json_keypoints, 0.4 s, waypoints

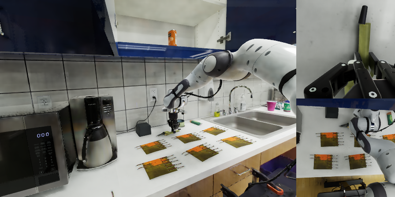R 736 -62 16, 0 0 -100, -100 -5 0, 18. Camera -46 487 424, 91 -39 -13, -40 -91 -5
{"arm": {"points": [736.1, -62.2, 135.7, 754.6, -61.4, 15.6, 716.7, -63.5, 15.8]}}

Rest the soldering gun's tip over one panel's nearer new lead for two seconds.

{"arm": {"points": [713.2, -84.1, 174.8, 722.7, -84.0, 54.8, 702.7, -83.9, 54.9]}}
